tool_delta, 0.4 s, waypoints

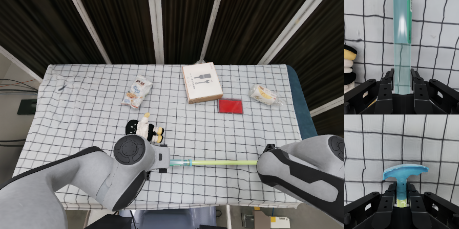R 398 684 50, 0 100 -2, 0 -2 -100, 15. L -86 677 49, 1 100 -2, 0 -2 -100, 25. Camera 724, 1 93 36, 100 -1 0

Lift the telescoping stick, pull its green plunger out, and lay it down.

R497497511502500499485 L497499517502499499475
